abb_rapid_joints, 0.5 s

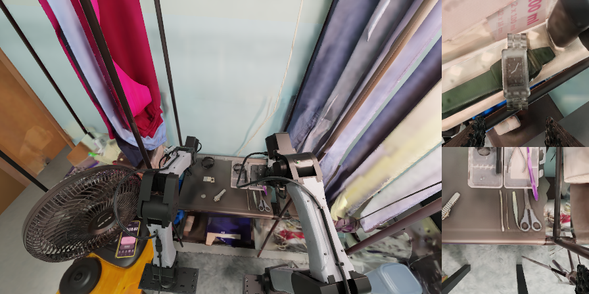R joints 14 78 99 -85 7 13, 275 -139 302, 46 -1 -89, -1 -100 1, 94. L joints -2 109 82 -41 -33 -54, 436 264 108, 34 53 -78, 84 -54 0, 44. Camera -108 18 843, 70 3 -72, 8 -100 4
T_ROB_R: MoveAbsJ [14.3,78.0,99.0,-84.6,7.4,12.8], vmax, fine, tool0;
T_ROB_R: g_MoveTo 94.0;
T_ROB_L: MoveAbsJ [-2.3,108.6,81.9,-41.1,-33.0,-53.7], vmax, fine, tool0;
T_ROB_L: g_MoveTo 44.1;

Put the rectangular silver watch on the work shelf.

T_ROB_L: MoveAbsJ [-1.9,109.5,83.6,-41.4,-35.1,-54.5], vmax, fine, tool0;
T_ROB_L: g_MoveTo 43.9;
